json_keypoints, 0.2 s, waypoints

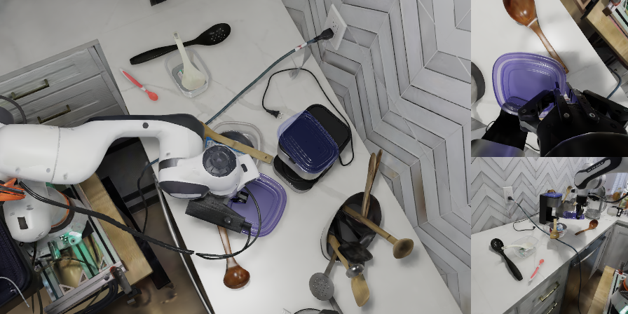R 445 -278 135, 0 0 -100, -61 79 0, 20. Camera 322 -525 1366, 16 25 -95, 84 -54 0
{"arm": {"points": [444.5, -277.9, 254.6, 456.7, -293.9, 134.6, 432.5, -262.4, 134.5]}}

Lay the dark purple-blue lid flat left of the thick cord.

{"arm": {"points": [443.4, -200.5, 288.4, 448.7, -208.2, 168.3, 436.9, -192.0, 168.4]}}
